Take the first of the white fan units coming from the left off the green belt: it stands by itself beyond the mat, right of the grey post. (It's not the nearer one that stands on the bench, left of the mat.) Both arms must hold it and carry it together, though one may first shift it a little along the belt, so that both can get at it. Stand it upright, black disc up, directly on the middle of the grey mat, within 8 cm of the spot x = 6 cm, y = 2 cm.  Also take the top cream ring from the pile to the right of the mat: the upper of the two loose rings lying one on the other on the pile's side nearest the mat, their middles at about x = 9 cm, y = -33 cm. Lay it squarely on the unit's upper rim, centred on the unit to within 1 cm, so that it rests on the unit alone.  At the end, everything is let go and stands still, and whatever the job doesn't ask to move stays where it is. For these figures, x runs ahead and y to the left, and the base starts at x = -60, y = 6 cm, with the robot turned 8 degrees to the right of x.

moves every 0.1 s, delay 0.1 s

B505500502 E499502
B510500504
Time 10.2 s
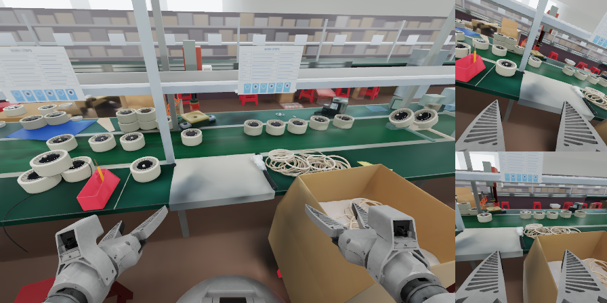C533 R573599336499536593600499502119e554564174 L443612332500543590594469515119e459563172 E500533

B515501505
B519501506
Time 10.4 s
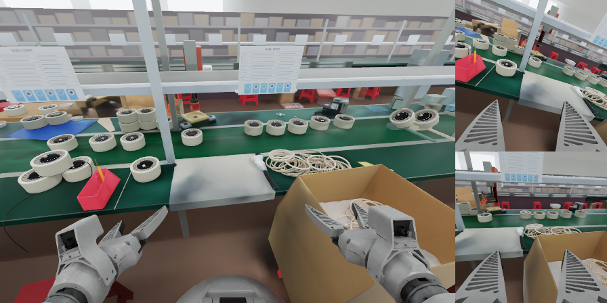C533 R573599337498536593600499502119e554564175 L443612333500543590594469515119e459563172 E500533

B521501506
B522501507
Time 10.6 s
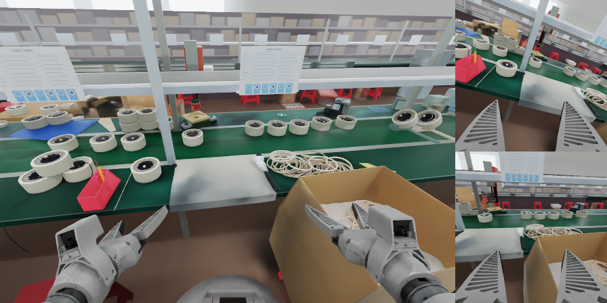C533 R571599337498536593600499502119e552564175 L441612333500543590594469515119e458562172 E500533

B522501507
B522502506
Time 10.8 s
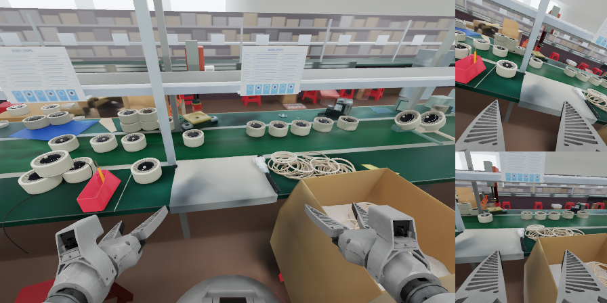C533 R572599337498536593600499502119e554563175 L442611332500543590594469515119e459562172 E500533

B522502506
B522502506
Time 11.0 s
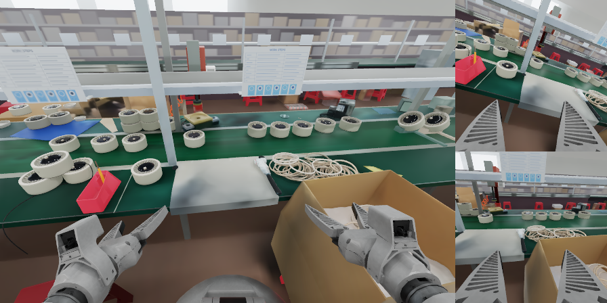C534 R571603337498536593600499502119e553568175 L441616332500543590594469515119e458567172 E500533

B522502506
B522502507
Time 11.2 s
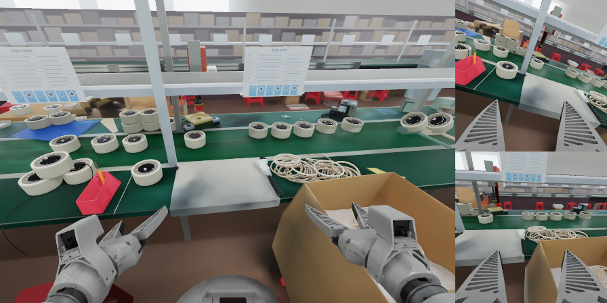C533 R571598339499536593600499501119e550563177 L440611336501543590594469514119e456561175 E500533

B522502507
B522502506
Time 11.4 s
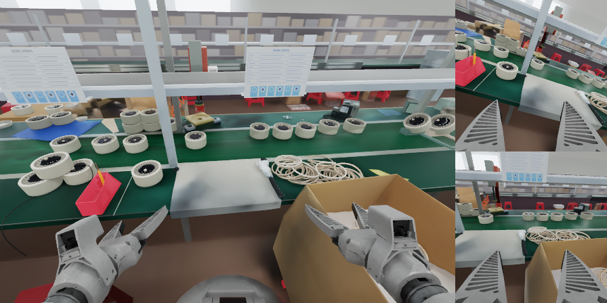C533 R571600337500536593600499501119e550565175 L441612334501543590594469514119e455563173 E500533

B522503506
B522503506
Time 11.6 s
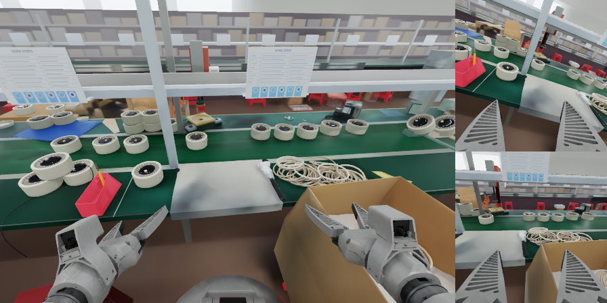C534 R572599338498536593600499502119e553564176 L442612334500543590594469515119e458562173 E500533

B522503506
B522503507
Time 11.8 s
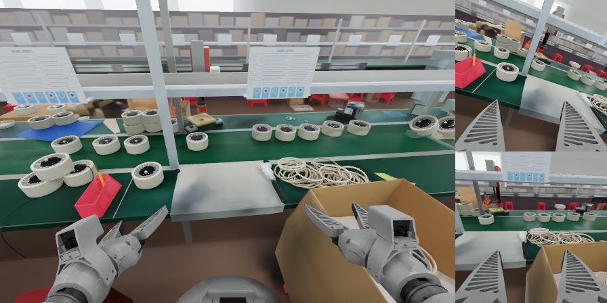C534 R573603336499536593600499502119e554568174 L443616332501543590594469514119e459567171 E500533

B522502507
B522502507
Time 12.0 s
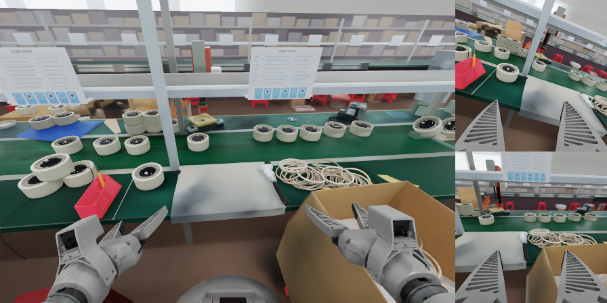C533 R573597340499536593600499501119e552562178 L442610337501543590594469514119e457560176 E500533

B522502506
B522502506
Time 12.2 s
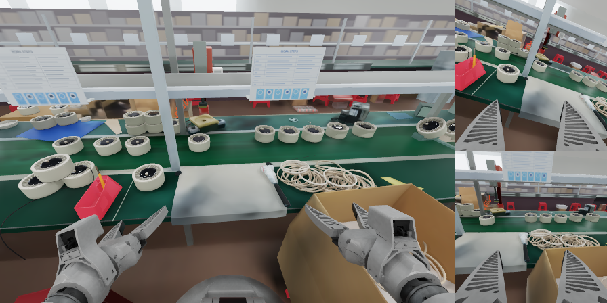C533 R571598338499536593600499501119e551563177 L441611335501543590594469514119e456562174 E500533

B522502506
B522502506
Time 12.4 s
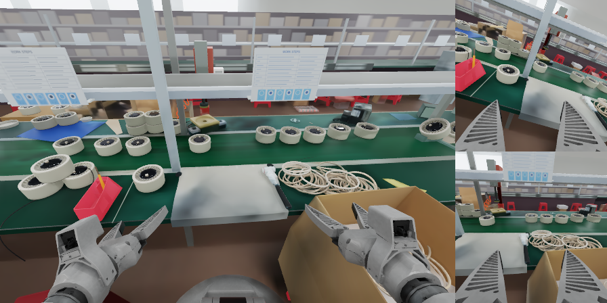C533 R571598337499536593600499501119e551563175 L441611334501543590594469514119e456561173 E500533

B522503506
B522503506
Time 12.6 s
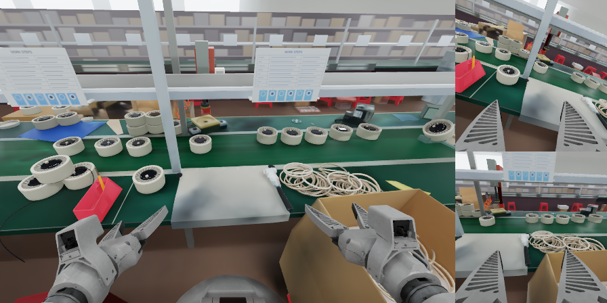C533 R572599337499536593600499502119e553564175 L442612333500543590594469515119e458562172 E500533

B522503507
B522502507
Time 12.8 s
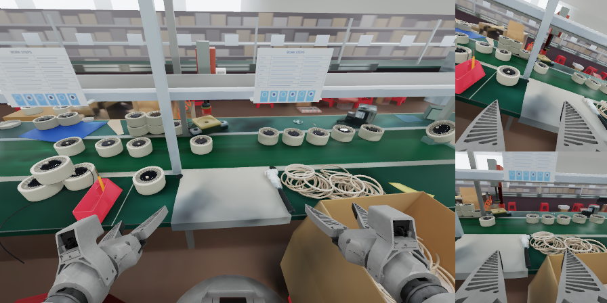C534 R573600336499536593600499501119e553565175 L443613334501543590594469514119e458563173 E500533

B522502506
B522502506
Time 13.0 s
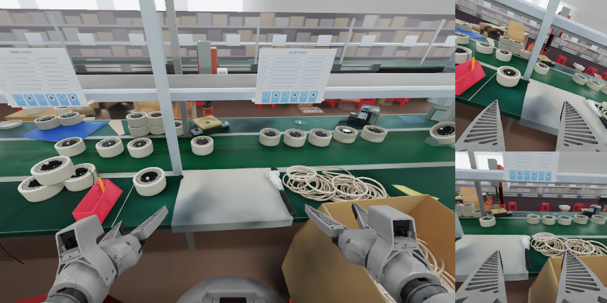C533 R574600334500536593600499500119e552565172 L444613332502543590594469513119e458563171 E500533

B522502506
B522502506
